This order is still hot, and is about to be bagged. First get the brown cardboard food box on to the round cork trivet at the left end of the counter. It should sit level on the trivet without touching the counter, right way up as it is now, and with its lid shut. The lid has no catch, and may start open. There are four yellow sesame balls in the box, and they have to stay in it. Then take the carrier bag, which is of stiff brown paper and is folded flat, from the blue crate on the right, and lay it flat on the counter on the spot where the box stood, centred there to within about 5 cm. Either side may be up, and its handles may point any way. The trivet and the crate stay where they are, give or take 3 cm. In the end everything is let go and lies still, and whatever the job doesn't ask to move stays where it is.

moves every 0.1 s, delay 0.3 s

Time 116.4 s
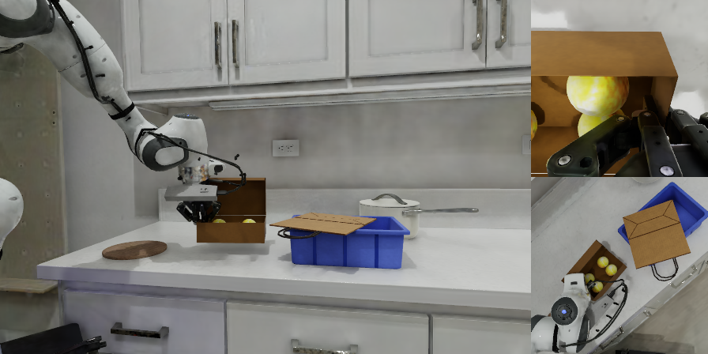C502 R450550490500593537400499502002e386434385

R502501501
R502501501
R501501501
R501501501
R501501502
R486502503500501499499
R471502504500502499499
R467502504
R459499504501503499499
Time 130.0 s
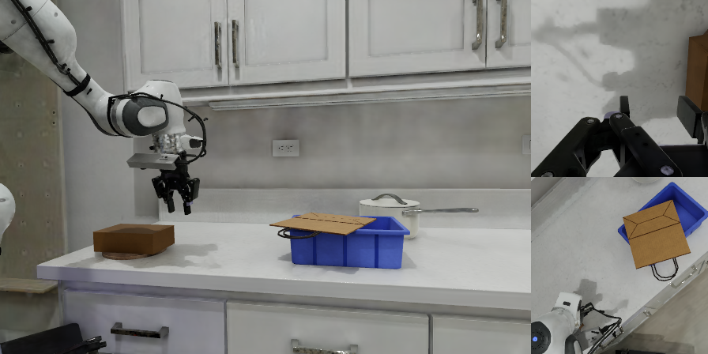C502 R440533471503597523406494535045e374433362

R549484481492504500500
R551484481491505500500
R556483479491505501500
R548483481492504500500
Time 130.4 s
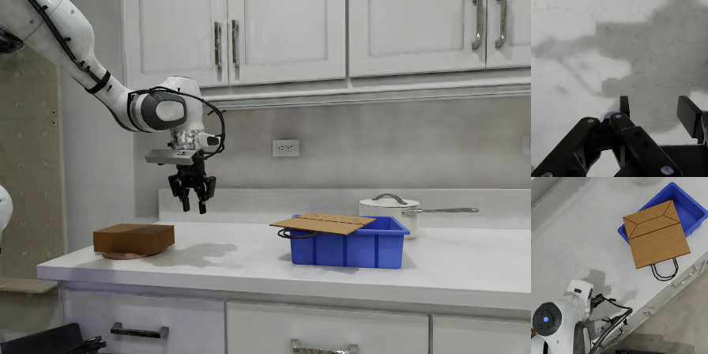C502 R451532468501598518408494539045e378433367

R550484480492505500500
R551484479491505500500
R555484477490505501500
R547484479492504500500
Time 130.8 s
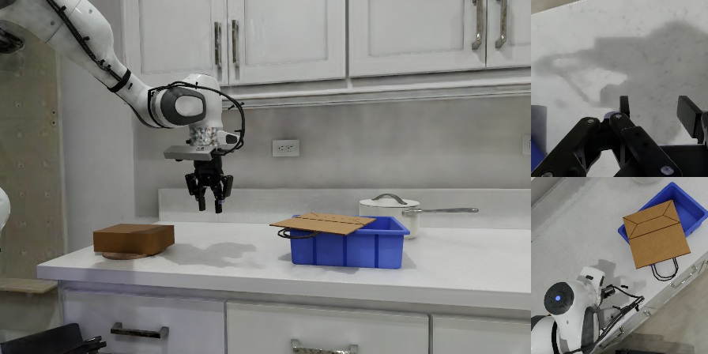C502 R464532464499599512410494543045e383433374

R549484479492505501500
R550484478491505501500
R555483477491506501500
R547483479492505501500
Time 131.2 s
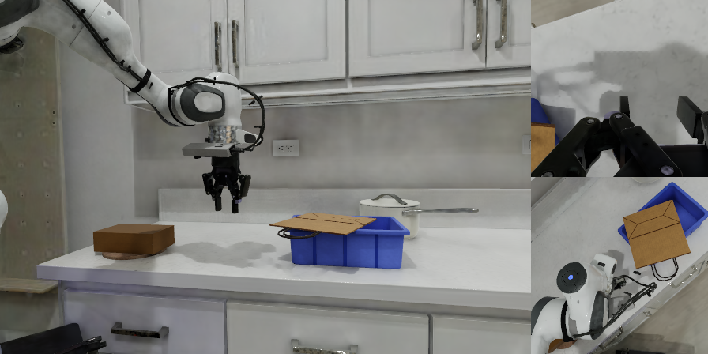C502 R474532461498600507411495546045e388434380

R548484479492505501500
R549485479492505502500
R552484478492506502500
R546484480493505502500
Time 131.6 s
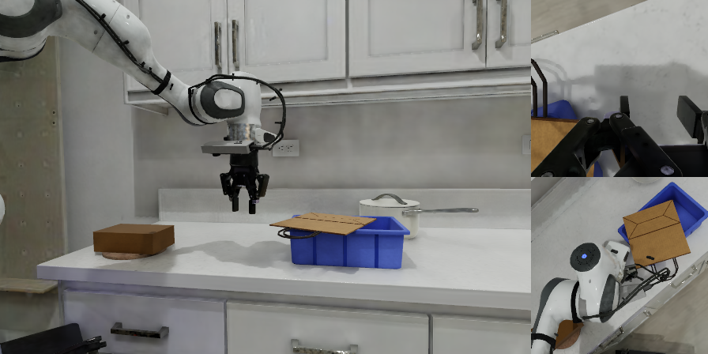C502 R487532457496600500414497550045e395437388

R542484482494505502500
R536483484495505502500
R532482486496505502500
R529482486496504501500
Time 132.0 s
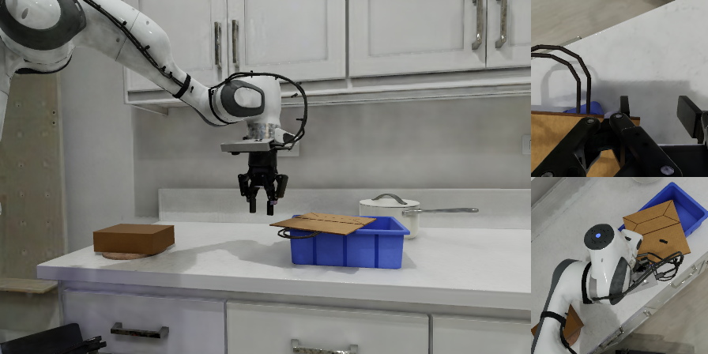C502 R498532453495600494415499553045e402440394

R525482487497504501500
R522481487498504501500
R519481487498504501500
R517480487498504501500
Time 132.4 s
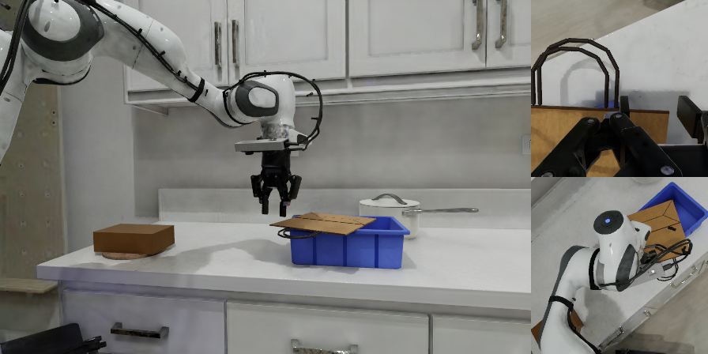C502 R505533452493599491417500555045e407444399

R516480487498503501500
R516481487498503501500
R514481488499503501500
R511481488499503501500
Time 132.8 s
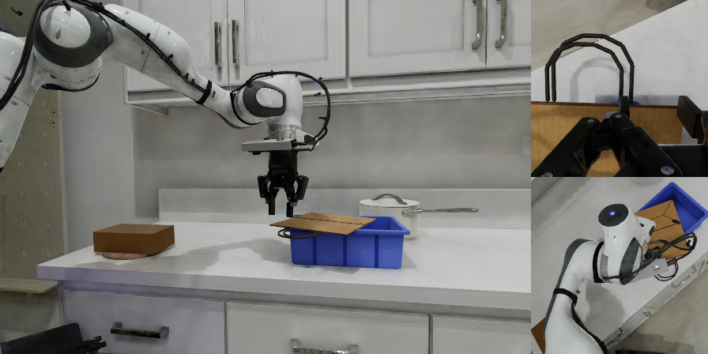C502 R508533451493599489417500556045e409446401

R509480488499503500500
R507480489
R506480489
R505480488
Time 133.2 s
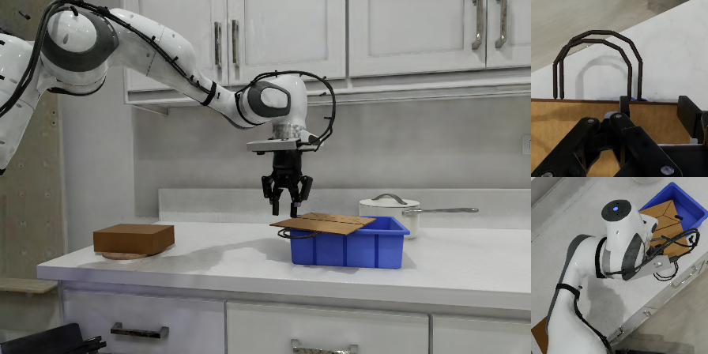C502 R511533451492599488417500556045e411448402

R505482489
R503487492
R500493496
R498497498
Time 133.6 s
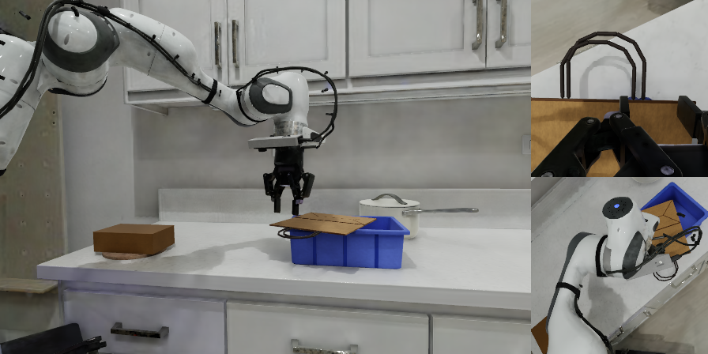C502 R512530449492599488418500558045e412448402

R497500500
R497500500
R497500500
R497500500
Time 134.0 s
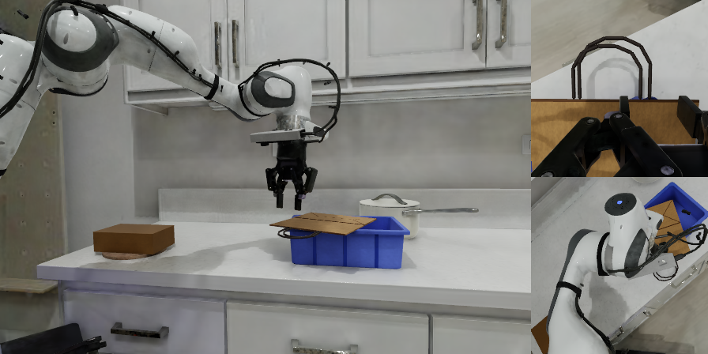C502 R513528448492599488419500558045e412448401

R497500500
R498500499
R498500498
R498501498
R498501499
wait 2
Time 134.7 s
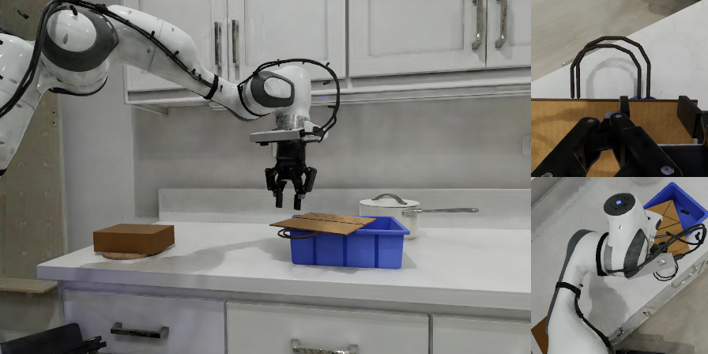C502 R513528448492599488419500558045e412448401

hold
hold
R502500500
R501514498
